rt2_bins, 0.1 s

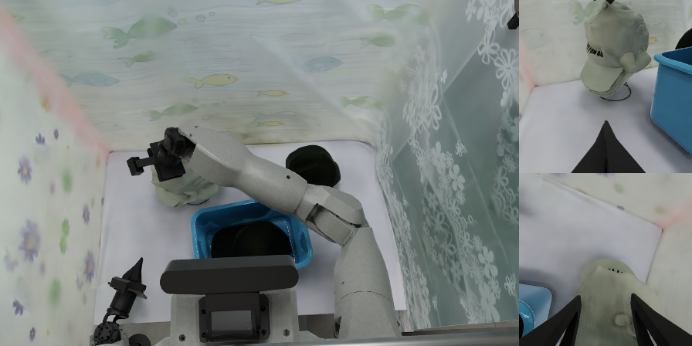R 519 225 292, -2 45 -89, 93 35 15, 51. L 290 299 155, 94 -33 -11, -33 -94 -1, 0. Camera 70 -33 1408, 36 -2 -93, -4 -100 0

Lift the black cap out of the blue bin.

0 126 127 131 131 128 127 109 128 128 128 128 128 128 255
